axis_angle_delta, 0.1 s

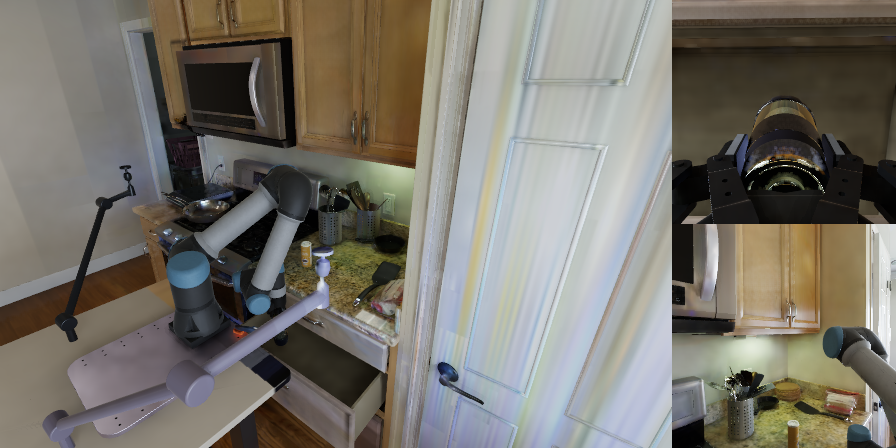R 320 -7 -150, 1 0 -100, 0 100 0, 52. Camera -402 -888 790, 71 57 -40, 63 -78 0

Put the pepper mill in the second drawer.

position: 0.0 0.0 -7.8; rotation: 0.40 0.89 -0.23 0.1; gripper: 1.2
